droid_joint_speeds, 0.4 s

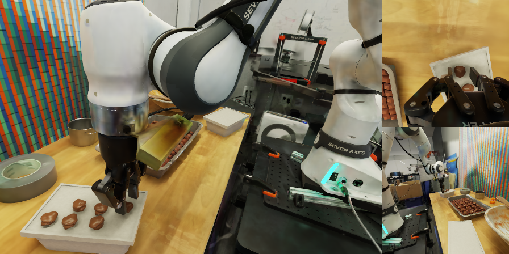R joints 31 27 15 -117 -11 142 46, 410 422 89, -3 -1 -100, -12 99 -1, 36. Camera 194 665 417, 34 -83 -44, -90 -42 11

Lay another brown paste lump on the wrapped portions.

[0.00, -0.01, -0.01, -0.05, 0.01, 0.05, 0.00, 0.58]
